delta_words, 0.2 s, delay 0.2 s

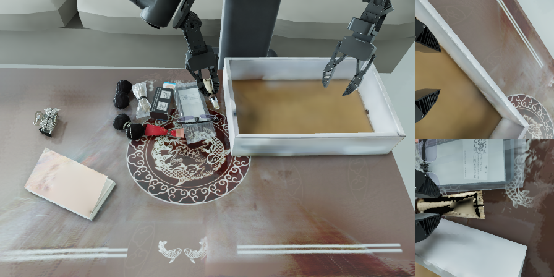R 32 786 682, 27 92 -29, 95 -20 25, 19. L 381 672 599, -30 81 -50, -76 11 64, 50. Camera 864, 3 84 54, 100 -3 0

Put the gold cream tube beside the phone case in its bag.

R right 6 down 53 away 35 tipaway 1 cw 3 close 14 L right 0 open 1
